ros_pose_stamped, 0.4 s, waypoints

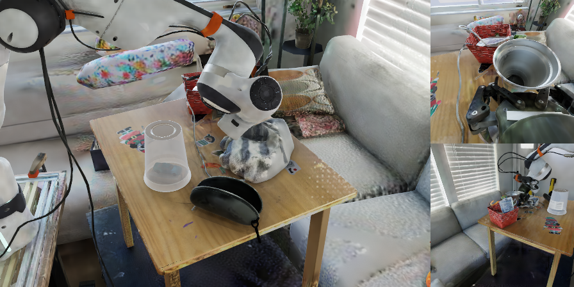R 637 139 43, 0 78 -62, 100 -1 -1, 88. Camera 417 -823 647, 13 80 -58, 99 -16 0
pose: {position: {x: 0.6374, y: 0.1386, z: 0.0425}, orientation: {x: -0.641, y: -0.632, z: -0.306, w: 0.309}}
gripper: {position: 0.0876}

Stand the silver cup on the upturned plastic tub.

pose: {position: {x: 0.6399, y: 0.1374, z: 0.0432}, orientation: {x: -0.638, y: -0.634, z: -0.309, w: 0.310}}
gripper: {position: 0.0882}
